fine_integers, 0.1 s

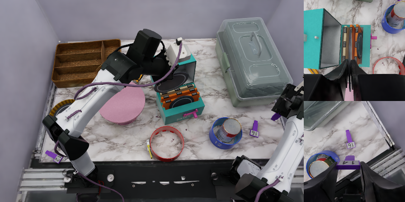R 183 -428 261, 53 -36 -77, -55 -84 1, 38. L 295 -31 328, 32 -76 -57, -94 -32 -10, 3. Camera -156 38 956, 48 0 -88, -1 -100 -1
18300,-42824,26125,26589,-7921,9645,3761,29516,-3130,32803,19469,-14655,11032,292

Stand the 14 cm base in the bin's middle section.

18302,-42829,26145,26589,-7918,9645,0,33549,-6355,32123,18560,-12941,9068,0
